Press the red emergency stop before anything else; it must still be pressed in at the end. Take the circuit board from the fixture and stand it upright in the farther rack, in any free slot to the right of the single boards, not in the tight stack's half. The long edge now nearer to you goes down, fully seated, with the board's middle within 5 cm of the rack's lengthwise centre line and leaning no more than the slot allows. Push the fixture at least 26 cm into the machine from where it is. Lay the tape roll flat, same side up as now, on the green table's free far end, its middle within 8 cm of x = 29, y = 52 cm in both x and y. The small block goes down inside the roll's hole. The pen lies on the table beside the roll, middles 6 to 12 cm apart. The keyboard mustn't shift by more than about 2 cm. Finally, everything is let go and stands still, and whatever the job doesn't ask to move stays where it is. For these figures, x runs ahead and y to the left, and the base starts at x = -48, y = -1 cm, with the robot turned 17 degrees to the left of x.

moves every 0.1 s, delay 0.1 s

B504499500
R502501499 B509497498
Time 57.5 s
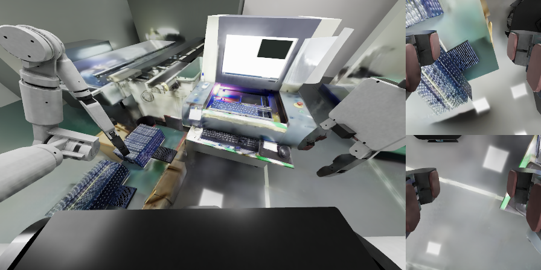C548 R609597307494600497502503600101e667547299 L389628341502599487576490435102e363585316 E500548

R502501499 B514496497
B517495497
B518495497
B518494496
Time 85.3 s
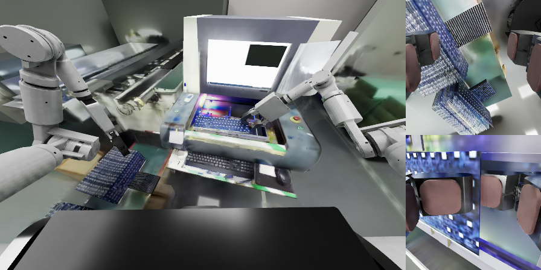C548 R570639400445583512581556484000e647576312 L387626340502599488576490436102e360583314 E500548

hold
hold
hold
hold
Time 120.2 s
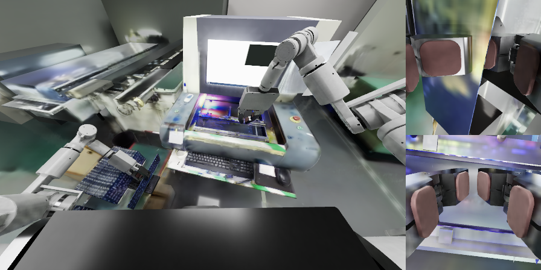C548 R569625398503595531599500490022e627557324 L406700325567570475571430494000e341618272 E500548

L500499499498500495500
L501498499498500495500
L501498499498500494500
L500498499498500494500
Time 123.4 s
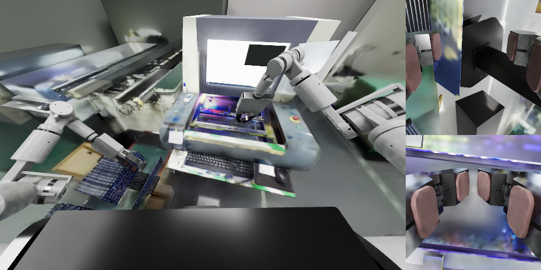C548 R572638417504592538599501489023e626563324 L396671333559577477577437489101e334604280 E500548

R507501529507500499500 L507475517509504515500
R507501529507500499500 L507475517508504515500
R507501529506500499500 L509474518508503515500
R506500529506500499500 L511474518509503515500
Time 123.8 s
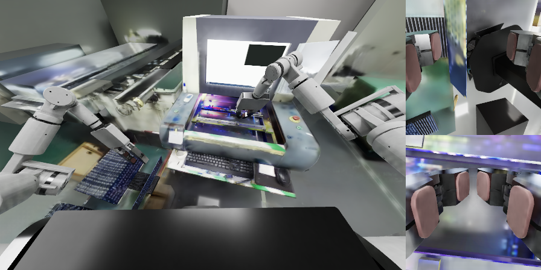C548 R574638430505588547599501489023e626565323 L398660340538591485589460479102e337598289 E500548

R507500529507500499500 L523475516509502515500
R507501529507500499500 L534476514509501515500e538486538
R507501529506500499500 L544480510509500511500
R507501529506499499500 L551485506508499507500
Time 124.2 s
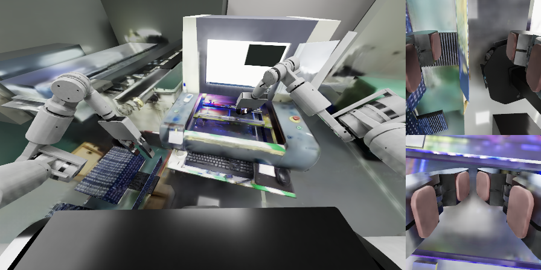C548 R577639443506583556599501489023e626567323 L409650347516599497596484476102e347589303 E500548

R507501529507500499500 L552489503507498506500
R507502530507500499500 L550492503508497506500e494402521
R506501529506500499500 L545491503508497506500e518433520
R507501529506500499500 L539492506507497506500
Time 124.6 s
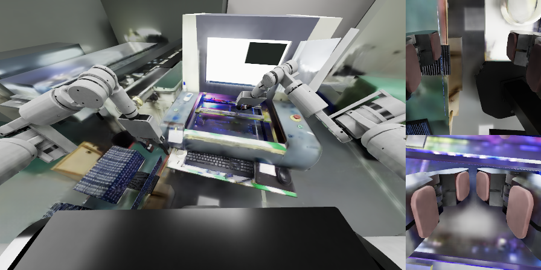C547 R583637455507576564599501488023e628569323 L436643349507599508598494479102e357566316 E500548

R506501529507500499500 L546498504504499503500
R506501529507500499500 L539503504e550522513
R506502529506500499500 L534507506e546532508
R506501529506500499500 L535511503
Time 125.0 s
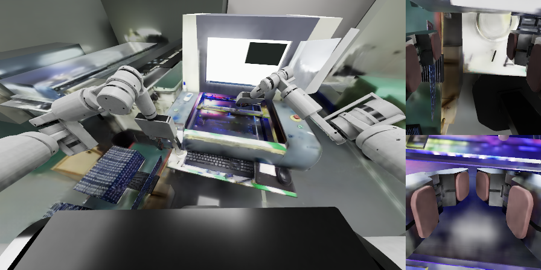C547 R586637468508569572599501488023e625571323 L453643352503599514598500480102e375565323 E500548

R504501516503500499500 L518506502
R501501503 L503502501e507507500
L498501501e503507499
hold
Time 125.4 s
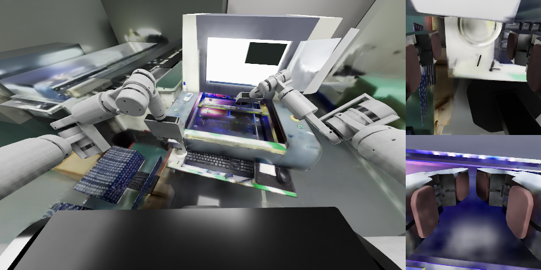C547 R587638474508566574599501488023e623572324 L460645353503599513598500481102e384570325 E500548

hold
hold
R497492482 L495508505502500500460
R494485464 L492516508503500500460
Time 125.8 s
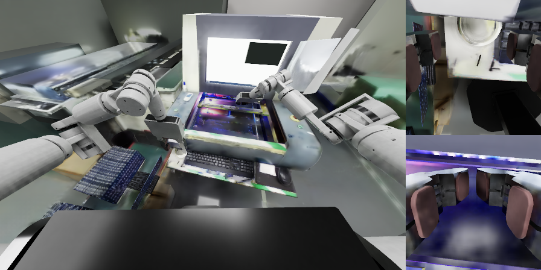C547 R587636473508566575599501488023e624572323 L460645353503599514598500480082e384572324 E500548

R495482458 L489520508502500500494e497535492
R496482457499499500500 L490520509502500499500e500542490
R496477455497499500500 L495520504502500499506
R497473452494500500500 L496518503
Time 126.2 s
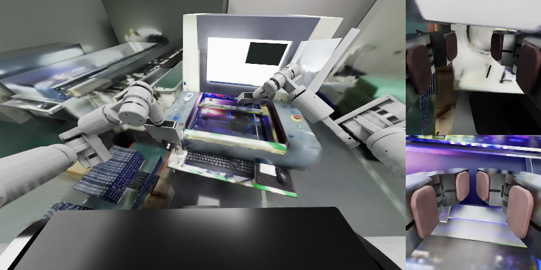C547 R584628455508567574599501489023e635570320 L456652357504598518598500480056e382583321 E500548

R496466451492500501500 L497516503502500500500e505530490
R496462451490500502500 L499515503e510536488
R496463450490500502500 L503515499
R495464449491500501500 L501512500
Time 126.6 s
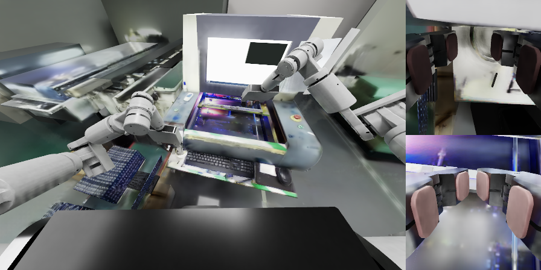C547 R583615432507577563599501489023e639560319 L455659359504598521598500480056e383593318 E500548

R495467448493499501500 L499511501e509524490
R494469446494499501500 L500511502e513528488
R494471445495500501500 L503509499500499499472
R494471445495500501500 L500505499500500499472
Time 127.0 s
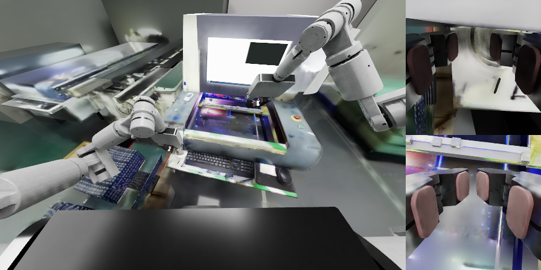C547 R581601408505584554599500490023e640549319 L455663360504598521598500480043e387601315 E500548

R494472445495500500500 L499503499500500500493e510514493
R494472445495500501500 L499503500500500501495e515517492
R496484470 L503503498
R499495496 L501502499
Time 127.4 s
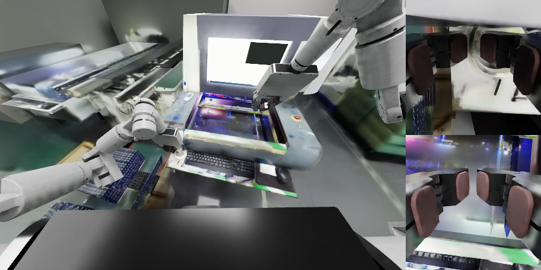C547 R580590385505588547599501489023e639541318 L456664360504598522598500480020e390605312 E500548

L499502500
L499502500e511513493
L496500498499500500500e512513492
L495500493497499500500
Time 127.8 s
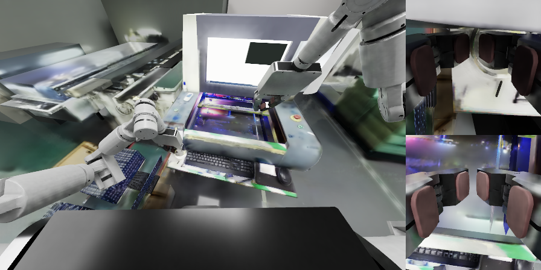C547 R580589384504588547599501489023e639540318 L455664360504598522598501480020e392607311 E500548

L491499494497500500500
L491498495497500500500
L490498493496499501500e507503498
L490498491496500501500e509503498
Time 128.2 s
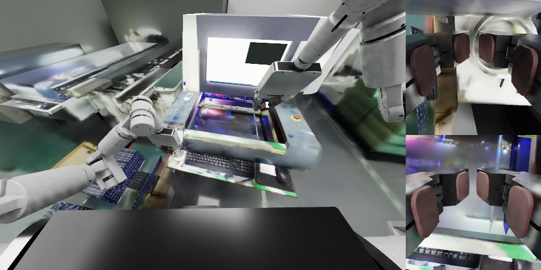C547 R580589384504588547599501489023e639540318 L452664357504599517598500480020e392608310 E500548

L492497491496500501500
L490497490495500501500
L490496488495500501500
L491495488495500501500
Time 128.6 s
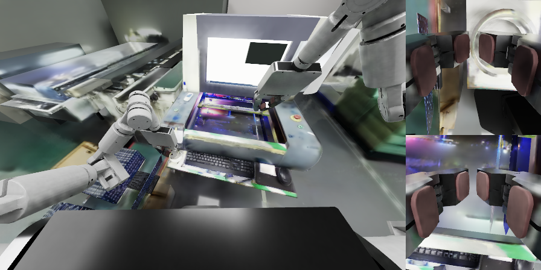C547 R580589384504588547599501489023e639540318 L447663352502599510598500480020e394608310 E500548

L492492488495500501500
L492490489496500501500
L494486492496500501500
L494483494496500501500
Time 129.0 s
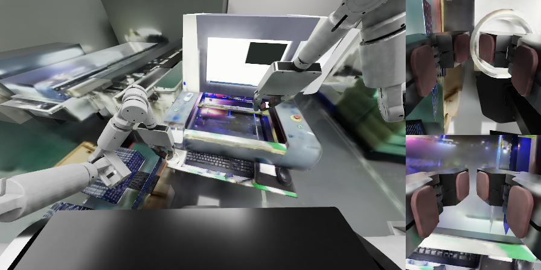C547 R580589384504588547599501489023e639540318 L444659347500600503598500480020e395606312 E500548

L497490498
L500498501
hold
hold
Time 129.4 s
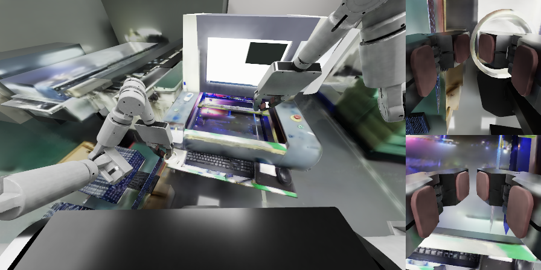C547 R580589384504588547599501489023e639540318 L442655346500600500598500480020e397604313 E500548

hold
hold
hold
hold
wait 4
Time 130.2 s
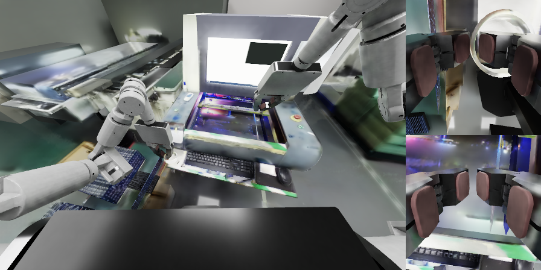C547 R580589384504588547599501489023e639540318 L442655346500600500598500480020e397604313 E500548

hold
hold
hold
hold
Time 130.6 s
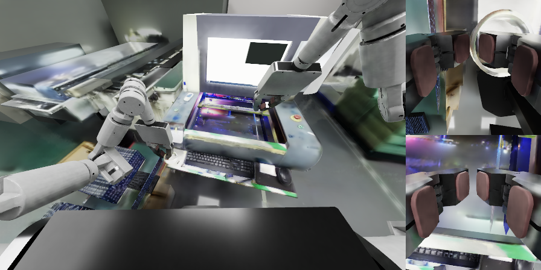C547 R580589384504588547599501489023e639540318 L442655346500600500598500480020e396604313 E500548

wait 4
L498504504502500499500
L497508509503500499500
L496510509503500500500
L496511508503500500500
L497511505
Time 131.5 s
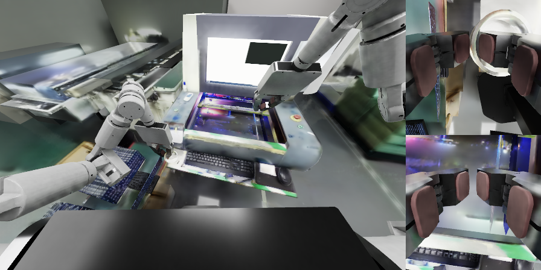C547 R580589384504588547599501489023e639540318 L442658350501600505598500480020e394605312 E500548

L499510502
L500510501
L500510501
L500504500500500500523
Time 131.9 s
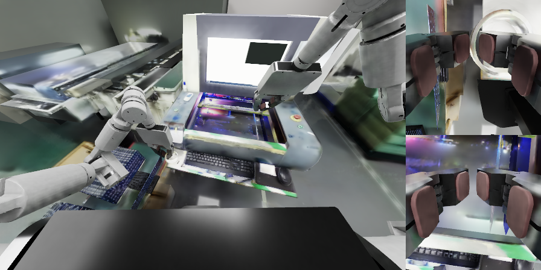C547 R580589384504588547599501489023e639540318 L442662351501600506598500480020e392607311 E500548

L500498500500500500523
L502492500500500500521
L504487499500500500515
L506483499500500500540
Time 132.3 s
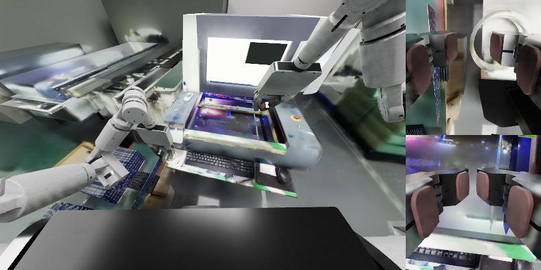C547 R580589384504588547599501489023e639540318 L442661351501600505598500480057e393607311 E500548

L507480499499501500540
L511486498498506500518
L514492498498510500505
L514494497498510501500
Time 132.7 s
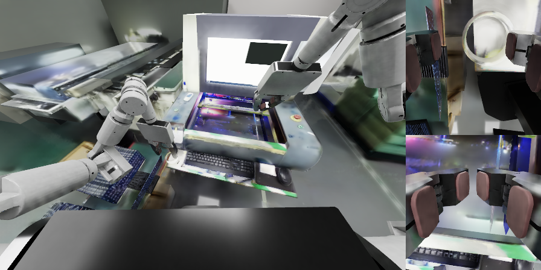C547 R580589384504588547599501489023e639540318 L445654350501600503597500474100e397602314 E500548

L515494497497510501500
L509497499498506501500
hold
hold
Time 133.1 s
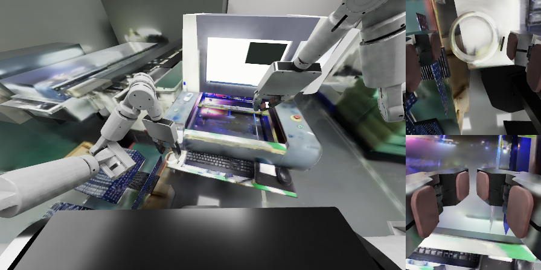C547 R580589384504588547599501489023e639540318 L450652349500600500593500464102e400598316 E500548

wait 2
L500508499
L500517499
L499517499
L499515499
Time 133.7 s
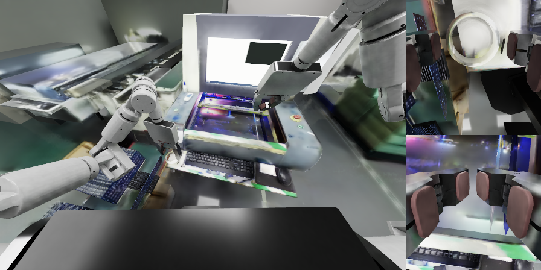C547 R580589384504588547599501489023e639540318 L450656349500600500593500464101e400600316 E500548

L499513500
L499513499
L500507499500500500460
L500502500500500500460e495499501
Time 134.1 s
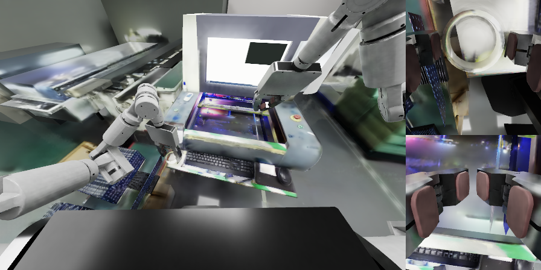C547 R580589384504588547599501489023e639540318 L450661349500600500593500464092e398603314 E500548

L500501500500500500486e495498502
hold
hold
hold
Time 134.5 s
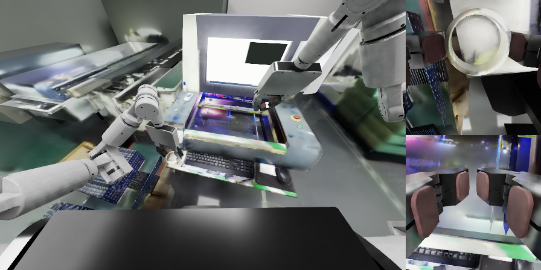C547 R580589384504588547599501489023e639540318 L450662349500600500593500463069e397602314 E500548

hold
L500500500
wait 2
L499494499
L498488499
L498486499
L498486498
L499492499
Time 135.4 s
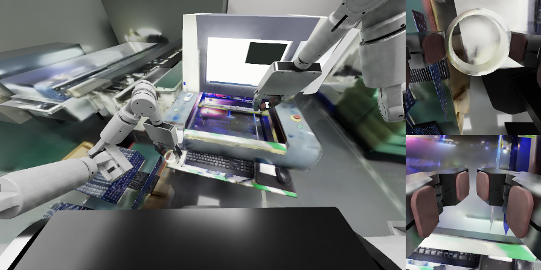C547 R580589384504588547599501489023e639540318 L449657348499600500593500463069e397600315 E500548

L500498500
hold
hold
L478499500494505501500
L456497500489511501500
